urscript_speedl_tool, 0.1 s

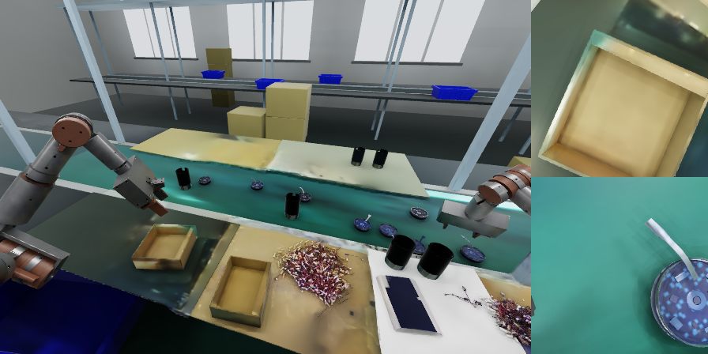R 669 542 540, 41 82 40, 78 -9 -63, 71. L -318 416 523, 39 91 15, 36 0 -93, 72. Base. Camera 618, 0 52 85, 100 0 0

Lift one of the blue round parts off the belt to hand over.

speedl(in_tool([-0.004, 0.161, 0.099, -0.48, 0.15, 0.76]), a=5) # right
rq_move(0) # right
speedl(in_tool([0.000, 0.000, 0.000, 0.00, 0.00, 0.00]), a=5) # left
rq_move(0) # left
set_base([0.000, 0.000, 0.00])
